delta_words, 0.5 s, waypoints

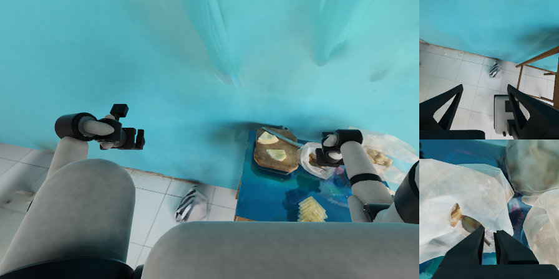R 505 612 448, 26 93 28, 95 -19 -23, 16. L -282 447 420, -1 82 58, 100 0 0, 89. Base. Camera 644, 0 72 70, 100 0 0

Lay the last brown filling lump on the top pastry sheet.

R right 1 down 3 away 1 L right 0 B500500500
